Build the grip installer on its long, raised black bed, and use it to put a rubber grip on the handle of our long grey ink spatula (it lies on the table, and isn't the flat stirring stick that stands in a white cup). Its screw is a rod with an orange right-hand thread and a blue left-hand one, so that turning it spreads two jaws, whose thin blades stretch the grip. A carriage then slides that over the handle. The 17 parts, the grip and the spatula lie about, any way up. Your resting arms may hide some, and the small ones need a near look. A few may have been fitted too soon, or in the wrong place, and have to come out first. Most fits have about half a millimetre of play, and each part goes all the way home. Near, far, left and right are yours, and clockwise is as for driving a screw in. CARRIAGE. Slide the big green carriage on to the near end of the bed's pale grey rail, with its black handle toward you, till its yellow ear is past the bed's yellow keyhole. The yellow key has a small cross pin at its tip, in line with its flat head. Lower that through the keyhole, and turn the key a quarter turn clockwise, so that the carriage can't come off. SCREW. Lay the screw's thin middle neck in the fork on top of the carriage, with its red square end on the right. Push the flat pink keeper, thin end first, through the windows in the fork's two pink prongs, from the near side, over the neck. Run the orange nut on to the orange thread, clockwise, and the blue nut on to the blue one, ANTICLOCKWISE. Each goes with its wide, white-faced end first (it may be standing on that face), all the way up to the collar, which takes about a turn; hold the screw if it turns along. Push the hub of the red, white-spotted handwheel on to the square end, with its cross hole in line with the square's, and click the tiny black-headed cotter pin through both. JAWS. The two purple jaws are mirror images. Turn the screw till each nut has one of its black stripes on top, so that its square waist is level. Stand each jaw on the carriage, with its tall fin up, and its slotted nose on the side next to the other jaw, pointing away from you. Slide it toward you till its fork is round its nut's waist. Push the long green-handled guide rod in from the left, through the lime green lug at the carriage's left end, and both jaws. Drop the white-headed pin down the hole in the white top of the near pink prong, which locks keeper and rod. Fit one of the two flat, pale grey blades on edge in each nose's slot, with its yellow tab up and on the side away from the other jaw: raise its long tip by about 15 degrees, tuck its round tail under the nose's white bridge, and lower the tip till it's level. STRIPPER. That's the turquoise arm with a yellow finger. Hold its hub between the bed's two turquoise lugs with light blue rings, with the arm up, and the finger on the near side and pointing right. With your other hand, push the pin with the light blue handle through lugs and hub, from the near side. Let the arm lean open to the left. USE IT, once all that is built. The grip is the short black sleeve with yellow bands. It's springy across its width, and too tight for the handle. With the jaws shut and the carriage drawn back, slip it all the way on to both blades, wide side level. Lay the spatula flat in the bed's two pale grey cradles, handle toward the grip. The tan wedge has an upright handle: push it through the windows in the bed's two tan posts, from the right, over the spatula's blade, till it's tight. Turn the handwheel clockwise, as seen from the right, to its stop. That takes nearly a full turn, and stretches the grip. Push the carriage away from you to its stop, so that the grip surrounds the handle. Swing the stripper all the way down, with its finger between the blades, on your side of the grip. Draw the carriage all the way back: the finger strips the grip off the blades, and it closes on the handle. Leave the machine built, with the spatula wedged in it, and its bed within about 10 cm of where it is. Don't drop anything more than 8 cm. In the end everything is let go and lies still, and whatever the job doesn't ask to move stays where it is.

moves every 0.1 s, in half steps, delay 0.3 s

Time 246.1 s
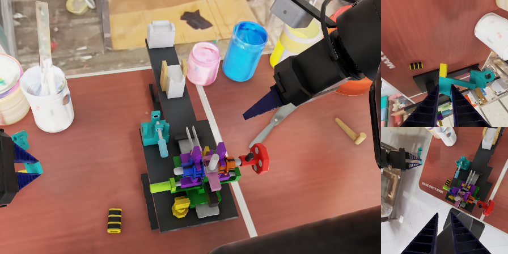C557 R536610325444583506570543557023e634571330 L454666328536584541472468590023e430591236

L578438501478460441490e504506478
L580440501474462441490e504512480
L584440503473466439490
L586442501473468439490
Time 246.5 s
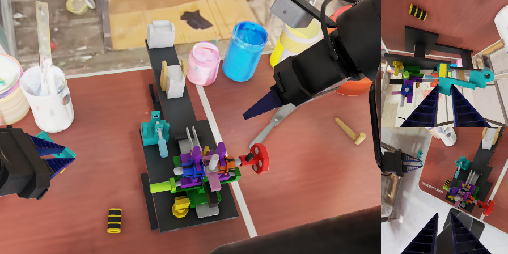C557 R536610325444583506570543557023e634571330 L468654328552571547438495578023e430589231

L586446501469472438490
L589448500465476438490
L590450502463480438490
L593450500463484438490
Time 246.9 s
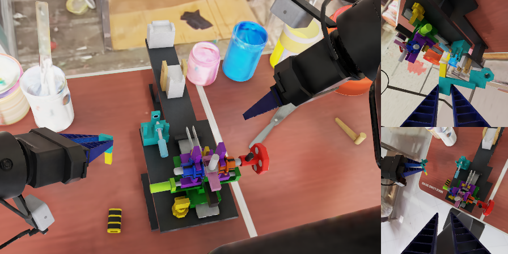C557 R536610325444583506570543557023e634571330 L488640329570551551428547551023e431592228

L592450502461486437490
L592450502459490437490
L584454501460496443490
L576458500463498450490
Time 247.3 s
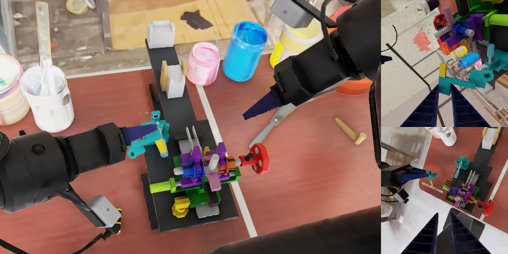C557 R536610325444583506570543557023e634571330 L506629330581529551455587522023e432596230

L562466501470500461490
L552472500477502467490
L534480502485502476490
L524488501490502485490
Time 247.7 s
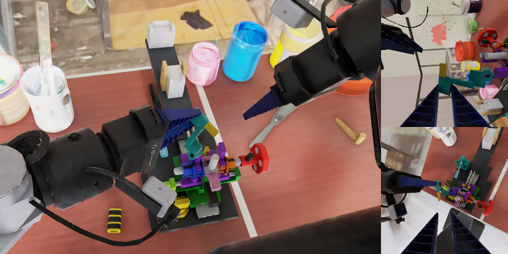C557 R536610325444583506570543557023e634571330 L523620331587510549493599493023e434603235

L510494501495500493490
hold
hold
hold
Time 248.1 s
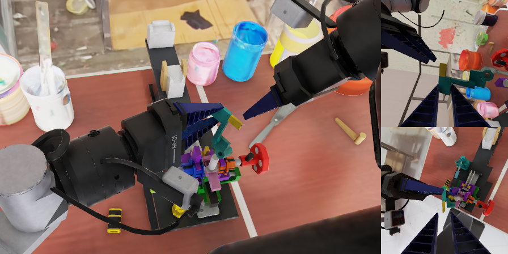C557 R536610325444583506570543557023e634571330 L529616331588502547508598482023e435606238

hold
R494508501
R488514503498498500500
R486520500
R486522502
R488520501
